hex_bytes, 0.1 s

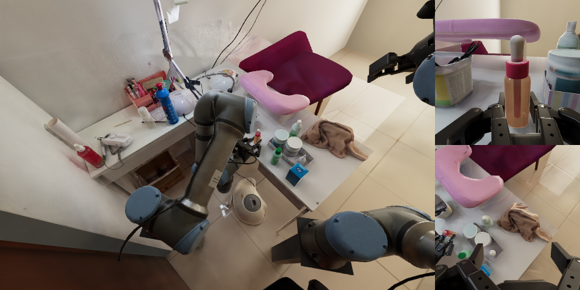R 444 329 423, 8 87 48, 99 0 -16, 87. L 149 757 552, 65 14 74, 75 1 -66, 32. Camera 763, -7 82 57, 100 8 0

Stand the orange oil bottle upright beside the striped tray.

80080080080080080001A7E97FD804800800800FFF
